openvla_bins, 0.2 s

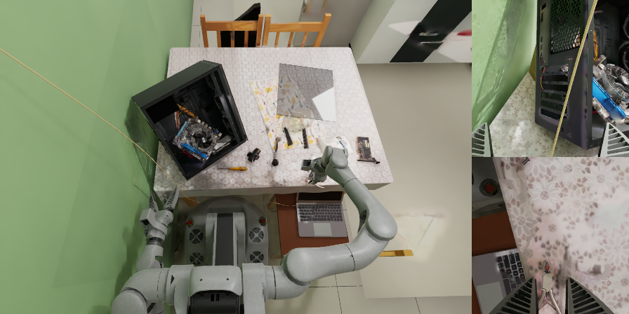R 406 122 1281, 0 39 92, 21 -90 38, 31. L -326 156 1087, -4 -72 70, 94 -26 -20, 119. Camera 1242, 1 -40 -92

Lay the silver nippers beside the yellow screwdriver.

128 129 128 128 128 128 68 128 128 128 128 128 128 252
